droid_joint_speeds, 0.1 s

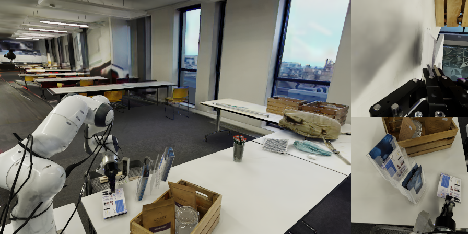R joints 34 52 18 -96 -32 76 -95, 331 225 54, -26 -89 -37, -10 -36 93, 2. Camera 31 -725 715, 56 78 -26, 82 -58 3

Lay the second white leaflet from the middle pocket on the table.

[0.00, 0.00, 0.00, 0.00, 0.00, 0.00, 0.00, 1.00]
